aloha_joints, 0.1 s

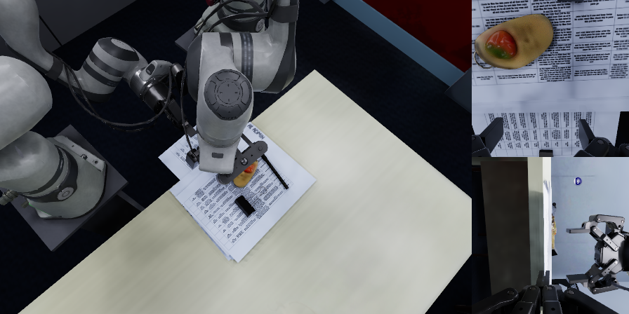R joints -4 -73 140 -133 -11 119 56, 93 1 6, 100 -10 0, 0 0 100, 2. L joints -28 6 -27 -156 -13 153 -37, 183 -6 42, -20 1 -98, -11 -99 1, 88. Camera 426 -185 755, -25 27 -93, 73 68 0
[-0.490, 0.112, -0.476, -2.724, -0.231, 2.675, -0.653, 1.00, -0.078, -1.274, 2.443, -2.315, -0.186, 2.071, 0.970, 0.02]

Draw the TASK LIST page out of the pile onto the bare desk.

[-0.468, 0.019, -0.455, -2.689, -0.175, 2.593, -0.670, 1.00, -0.085, -1.276, 2.445, -2.313, -0.183, 2.070, 0.970, 0.00]
